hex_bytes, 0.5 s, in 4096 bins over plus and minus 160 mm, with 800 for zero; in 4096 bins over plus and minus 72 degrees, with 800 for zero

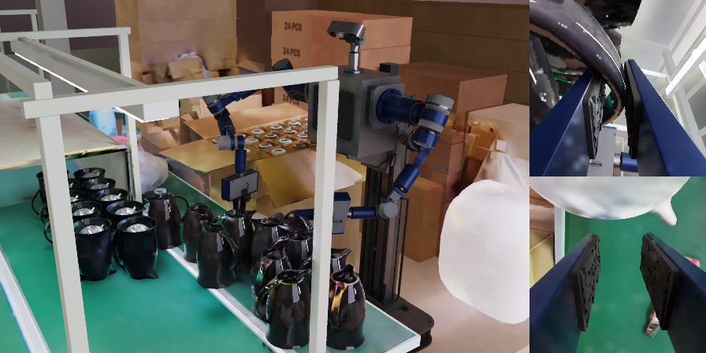R -101 876 1957, -4 100 5, -70 1 -71, 26. L 117 769 1716, -98 -4 -18, 8 -97 -24, 11. Camera 946, 0 34 94, 100 0 0

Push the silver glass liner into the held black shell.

B0E8117E67F78EE7FBB2D800800800800800800FFF
